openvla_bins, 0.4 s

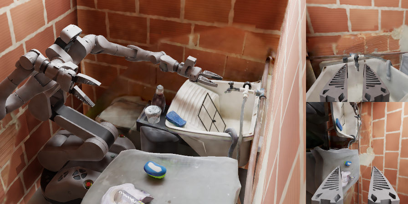R -256 -32 1457, 87 48 -8, 32 -69 -65, 119. L 364 -115 1856, 87 36 -35, -49 56 -67, 63. Camera 1088, 0 -83 -56

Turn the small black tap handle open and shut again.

128 128 128 128 128 128 253 133 130 127 128 128 128 135
